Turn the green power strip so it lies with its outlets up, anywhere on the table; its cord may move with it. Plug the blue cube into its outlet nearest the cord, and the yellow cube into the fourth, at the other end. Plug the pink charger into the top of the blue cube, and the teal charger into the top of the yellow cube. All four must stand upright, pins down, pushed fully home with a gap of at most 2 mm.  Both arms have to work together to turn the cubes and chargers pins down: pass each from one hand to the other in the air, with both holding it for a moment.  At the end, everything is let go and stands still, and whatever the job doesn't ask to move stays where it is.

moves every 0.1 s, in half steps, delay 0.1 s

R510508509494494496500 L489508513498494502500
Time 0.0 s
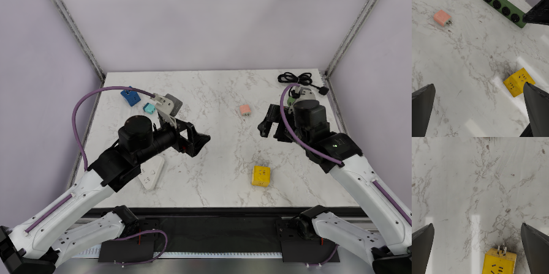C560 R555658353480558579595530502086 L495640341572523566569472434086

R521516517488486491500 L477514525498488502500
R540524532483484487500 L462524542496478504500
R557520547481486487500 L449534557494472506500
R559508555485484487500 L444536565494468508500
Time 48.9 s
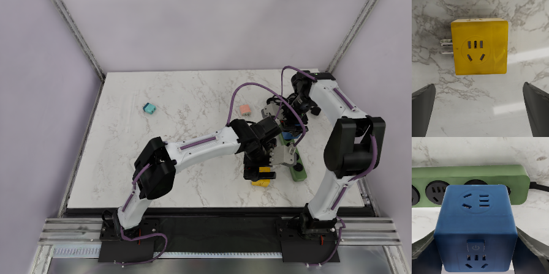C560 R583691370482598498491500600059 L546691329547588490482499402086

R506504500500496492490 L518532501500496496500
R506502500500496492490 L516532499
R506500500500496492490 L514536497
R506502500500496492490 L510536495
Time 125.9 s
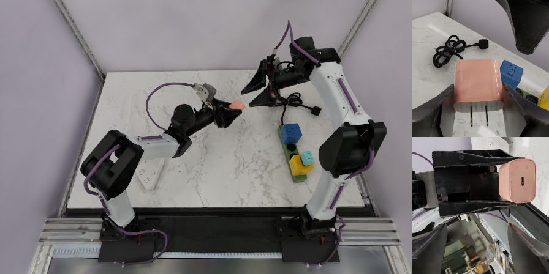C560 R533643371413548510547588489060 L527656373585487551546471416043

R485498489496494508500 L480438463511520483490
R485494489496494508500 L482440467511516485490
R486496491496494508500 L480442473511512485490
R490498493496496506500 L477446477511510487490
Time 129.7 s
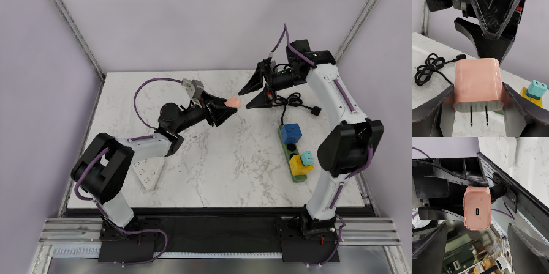C560 R530644371411545506543589485060 L522646368589476539532472410043

R470502502506504498500
R468498500510502501500
R474494500510502501500
R478488499512502501500
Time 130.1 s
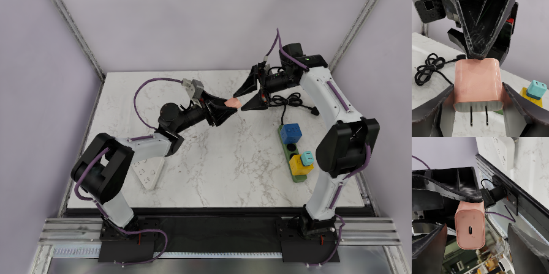C560 R526649371411546505544588482060 L522646368589476539532472410043

R482480497512502501500
R482484495512502501500
R482484493510502501500
R484484491510500501500
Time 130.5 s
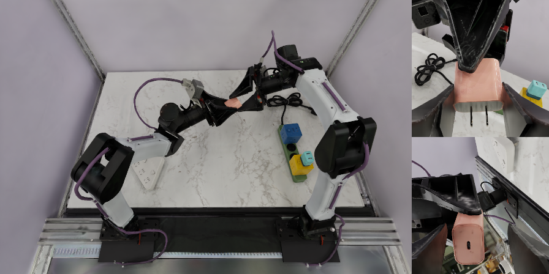C560 R524650372411546506545588482060 L522646368589476539532472410043

R484482491510500501500
R490480491510500501500
R494480492510500501500
R498478492510500501500
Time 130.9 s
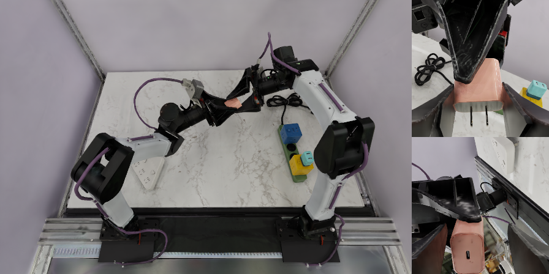C560 R522650371412546505545588482060 L522646368589476539532472410043

R498478492510500503500
R498478492510502503500
R498478492510502503500
R498476494510500501500
R498478498510500501500
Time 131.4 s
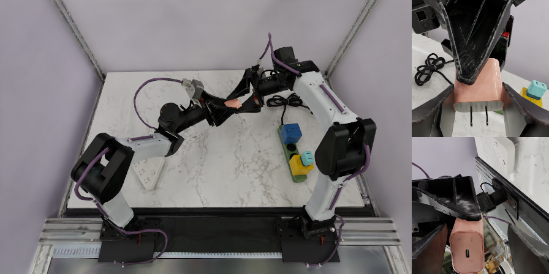C560 R522650371411546506544588483060 L522646368589476539532472410043

R498490500
R498496504
R500498504
hold
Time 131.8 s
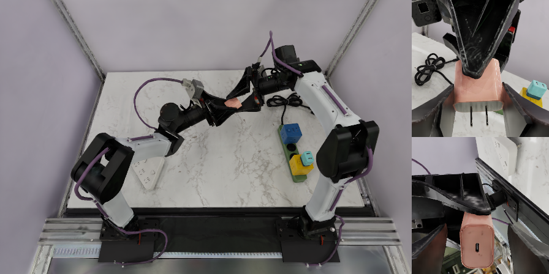C560 R521648370411546508544588485060 L522646368589476539532472410043

hold
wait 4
R500498500500500500460
R500498500500500500460
R500500500500500500460
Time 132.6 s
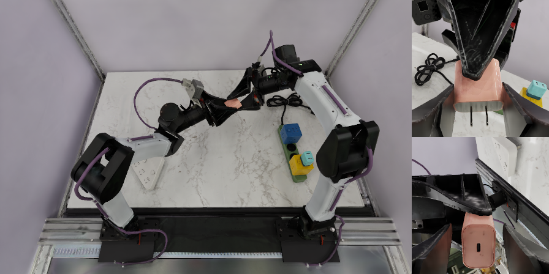C560 R521648371412546508545588486039 L522646368589475539532472410043

R500498498498498502473
R500498498498498502474
R500498498498500502474
hold
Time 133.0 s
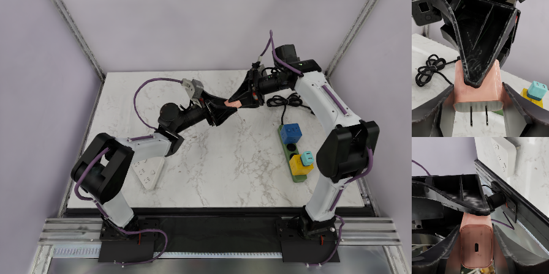C560 R521648371412546508545588486027 L522645368588475539532472410043

hold
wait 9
L500502500498500500528
L500500500498500500528
L488502493500500500526
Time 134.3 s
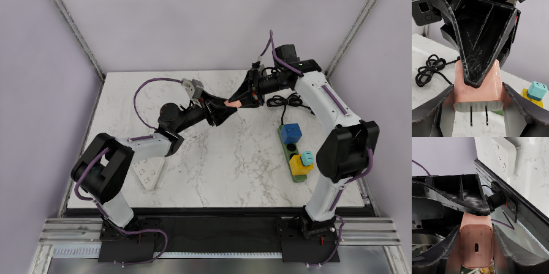C560 R521647371411546508544588486027 L522645368588475539532472410054

R502506498 L477502487502502500500
R514518497505498488490 L451510473
R526524496507498480490 L430506466
R552534495514498467490 L428490468508500494500
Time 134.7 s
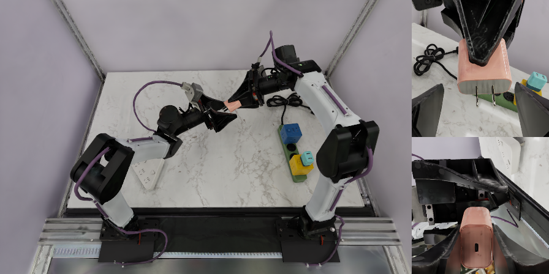C560 R521648370411545506543589485027 L519651367590480540533469411069

R576542500519498453490 L439474474511500491500
R572534506518500459490 L465468480511502491500
R584536511521500453490 L481472485508502492500
R592546511521500449490 L489472489508502492500
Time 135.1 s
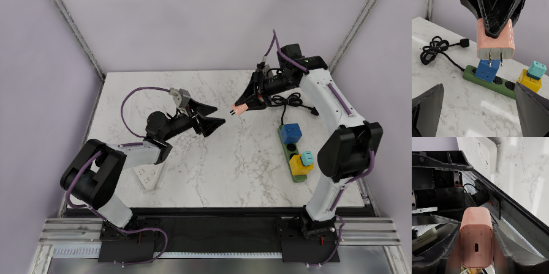C560 R528650369417555509554583491027 L511653364589480540534470411069

R578540508517500455490 L491472489508500492500
R587540513521500451490 L488472491508500492500
R595538512523500447490 L490474491506500494500
R582528511521500455490 L490474493506500494500
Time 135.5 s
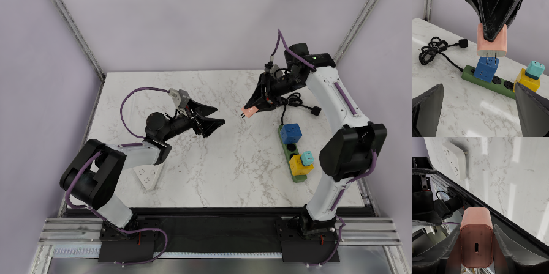C560 R538656370429569514569572497027 L511652363589478540533470410069

R592526509523500451490 L494480498504500496500
R600526508523500447490 L496492500
R586524505519500453490
R596530506517502449490 L500506502
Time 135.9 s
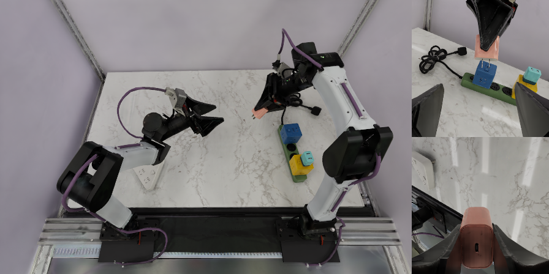C560 R547658372440577521579561503027 L510648363589475539532472409069

R604538506517502447490 L500506502
R588538503513502453490 L500506502
R598538508515502449490 L502506502
R603534514521502445490 L502506502
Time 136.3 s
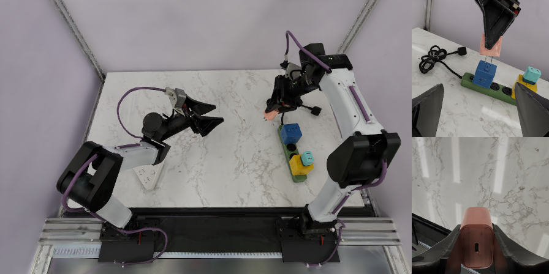C560 R557661371454584527588547506027 L510648363589475539532472409069

R589530515519500453490 L502506500
R601528518521502449490 L502506502
R607528522523502445490 L502506502
R591526519519502453490 L502506502
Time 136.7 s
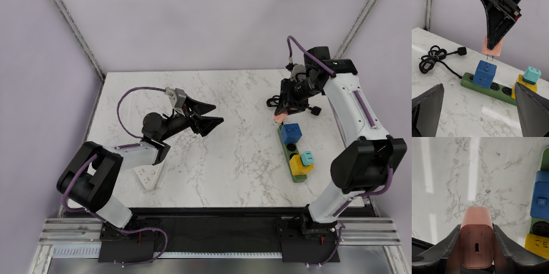C560 R566665372468588534595531509027 L510648363589475539532472409069

R595526518519502451490 L502506502
R593522521521502453490 L502506502
R585522519517504457490 L502506500
R573526516514504465490 L502504500
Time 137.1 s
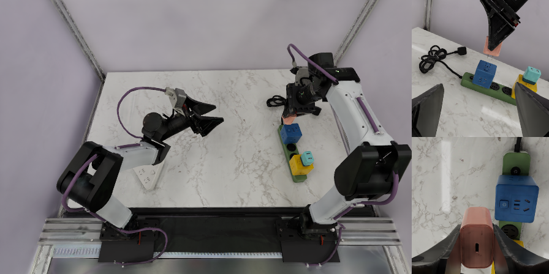C560 R576669372484590541599513511027 L510648363589475539532472409069

R559528517512504471490 L500504500
R551534513507504474490
R545530511505504478490
R541516514507504480490
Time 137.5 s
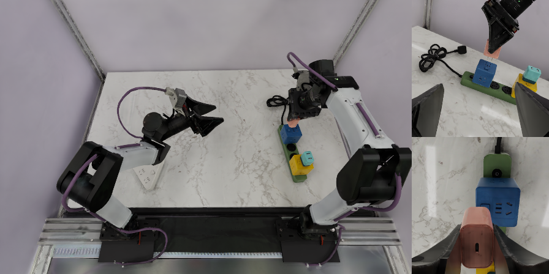C560 R579674372488589543599508511027 L510649363589476539532472410069

R537512510505504482490
R534510506503504484490
R532512502501504484490
R532518500499504484490
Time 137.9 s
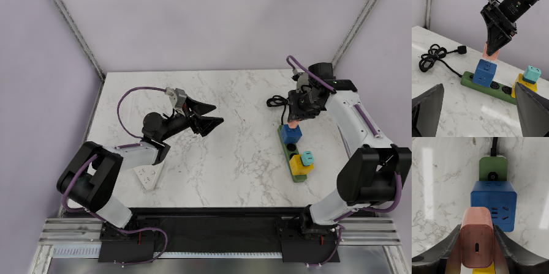C560 R580676372489589544599507511027 L510649363589476539532472410069

R532520498497504484490
R532514500499504486490
R532508502501504486490
R530504504501504486490
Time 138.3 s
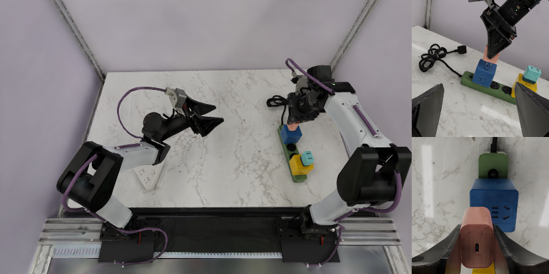C560 R580678372489590543599506511027 L510649363589476539532472410069

R530504504501504484490
R530502506501504484490
R530502506501502484490
R526502503501502486490
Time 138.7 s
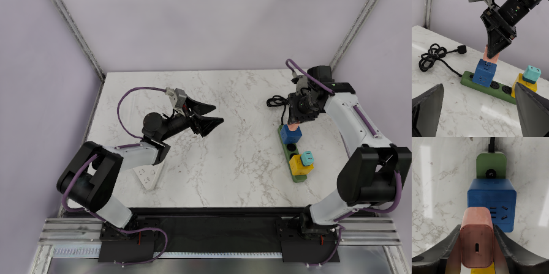C560 R581678372491590544599505511027 L510649363589476539532472410069

R522502503501502490490
R514502503500502494490
R508502502
hold
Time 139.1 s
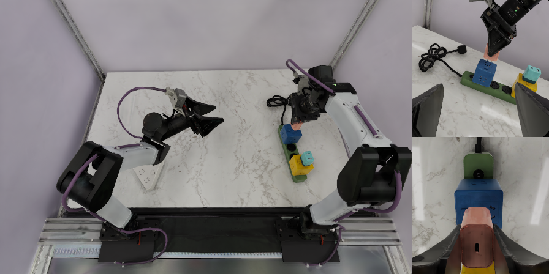C560 R584678372496590544600500510027 L510649363589476539532472410069

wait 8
R498502504504500500490
R500504508508500500490
R502508506512500501490
R502510502514498499490
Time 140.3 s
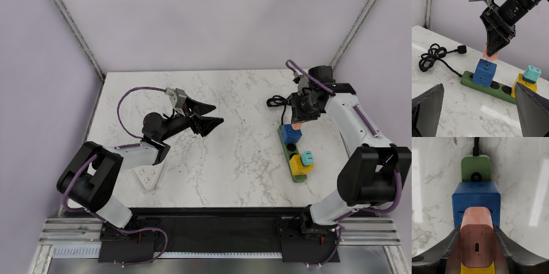C560 R585680373496589545600499510027 L510649363589476539532472410069

R502504496514498499490
R500494496514498499490
R500486500512498501490
R500486500508498500490
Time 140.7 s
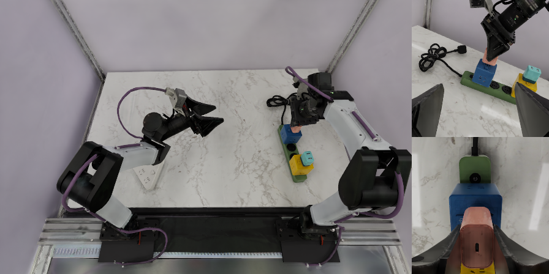C560 R585682372497587549600499510027 L510649363589476539532472410069

R500488502506498500490
R498490500
R496490498
R496490498
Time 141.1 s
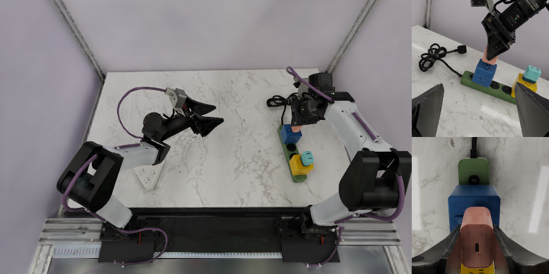C560 R585682372497587549600498510027 L510649363589476539532472410069

R496492498
R496492500
R498498500
hold
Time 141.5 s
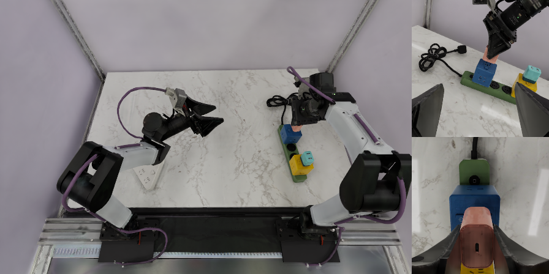C560 R585681372496586551599498510027 L510649363589476539532472410069

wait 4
R500502500
R500506500
R500510500496500500490
R500512500
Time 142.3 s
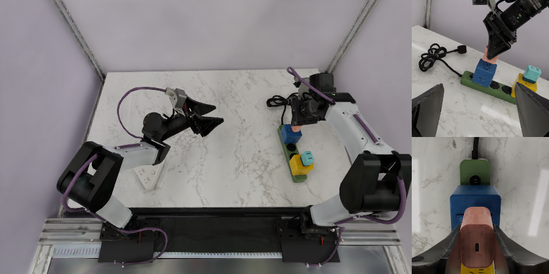C560 R585681372496586551599498511027 L510649363589476539532472410069

R500514500
R500516500494500500490
R500520500492500500490
R500524500492500500490
R500530498494502502490
R500536496496504502490
R501540490494504502490
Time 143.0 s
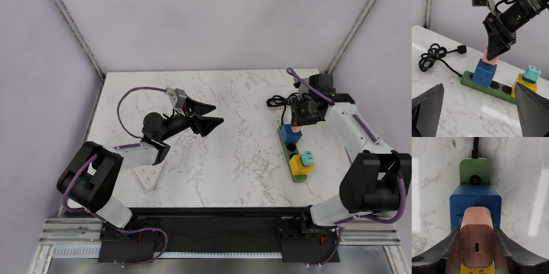C560 R585682372496586551599499511027 L510649363589476539532472410069

R501536488494504502490
R501532482490504501490
R500540474484504501490
R500546470480504501490
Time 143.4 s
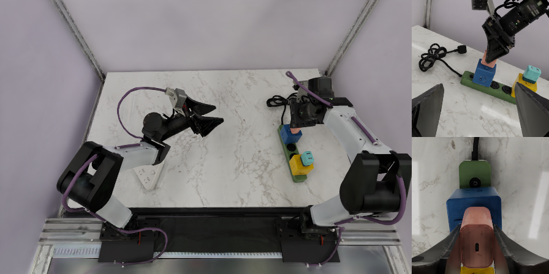C560 R585684372496585552599498510027 L510649363589476539532472410069

R500552464476504503490
R500556458472504502490
R501562452470504502490
R499568448466504502490
R499572442464504502490
R500576436460504502490
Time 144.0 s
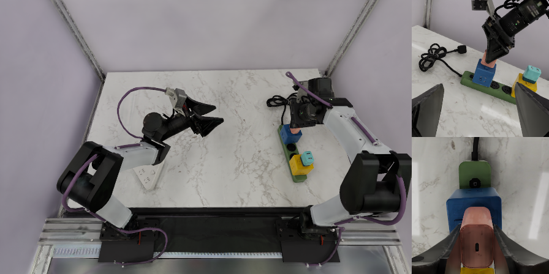C560 R585684372496585553599498510027 L510649363589476539532472410069

R500582430458504502490
R500586426454504501490
R501588422452504501490
R501592416448504501490
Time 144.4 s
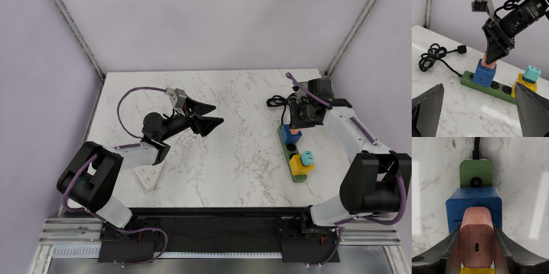C560 R585685372495585552599499511027 L510649363589476539532472410069

R501594410446504501490
R501598406444504501490
R500602398440504501490
R500608392438504500490
R500608392438504500490
R500606392438504500490
R500500500500500500490
hold
R500504496
R500506494
R500506494
R500506494
R500506494
R500506494
R500506494
R500506494
R500506494
R500506494496500500522
R500506492496500500522
R501498482494500500521
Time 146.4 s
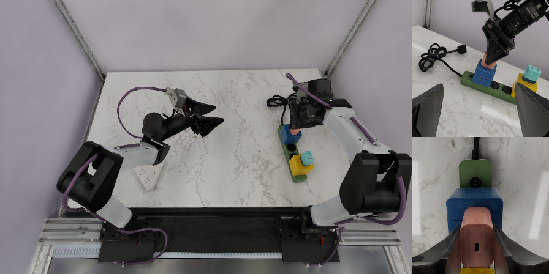C560 R585686371496585552599499510037 L510649363589476539532472410069

R501486476494500500500
R502456468
R502430462
R503414474510500501500
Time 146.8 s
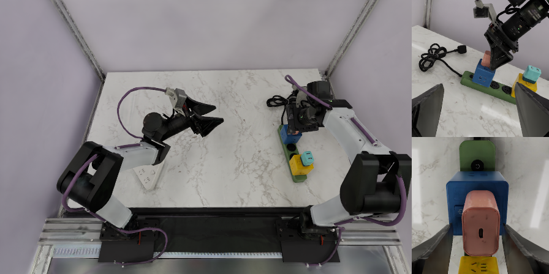C560 R585687366495589546599500511048 L510649363589476539532472410069

R504410492516500499500
R504432508514500499500
R503454512510500499500
R501470512508500498500
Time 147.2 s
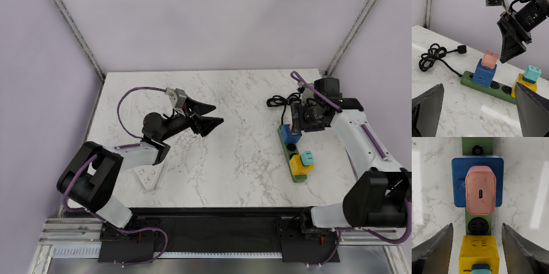C560 R585678362495588548599500510048 L510649363589476539532472410069

R503474514508500498500
R503472518510500499500
R503472520510500499500
R503474518510500499500
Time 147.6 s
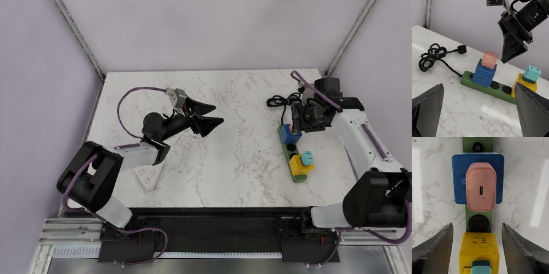C560 R585677362495588547599500510048 L510649363589476539532472410069

R501482514508500500500
R502492506
R502494504
R500494504
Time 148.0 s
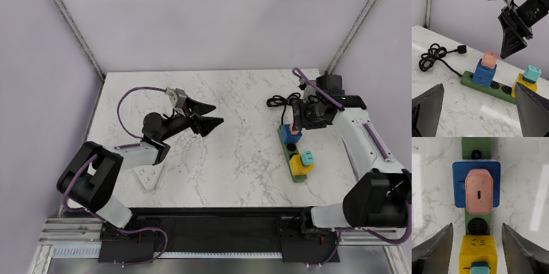C560 R585675363496587550600499510048 L510649363589476539532472410069

R498496504
R498496504
R498496504
R498498504
R500500502
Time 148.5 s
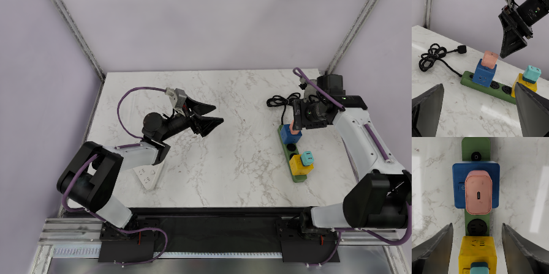C560 R585674364495586551599499510048 L510649363589476539532472410069

hold
hold
hold
hold
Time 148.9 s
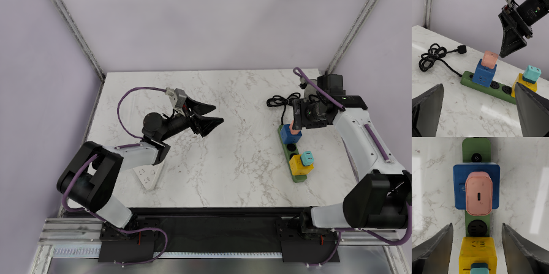C560 R585674364495586551599499510048 L510649363589476539532472410069

hold
hold
hold
hold
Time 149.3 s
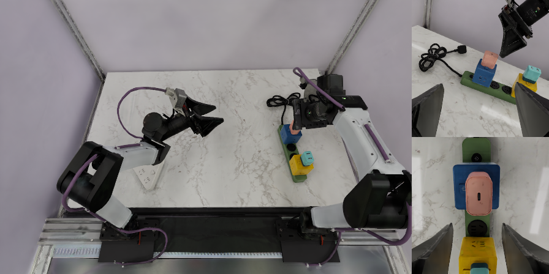C560 R585674364495586551599499510048 L510649363589476539532472410069

hold
hold
hold
hold
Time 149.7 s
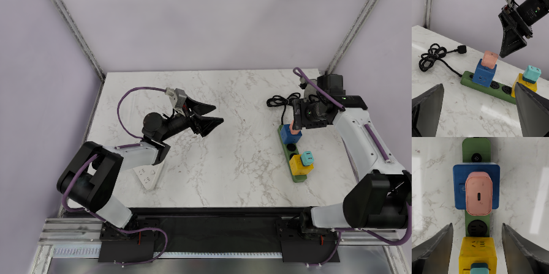C560 R585674364495586551599499510048 L510649363589476539532472410069

done
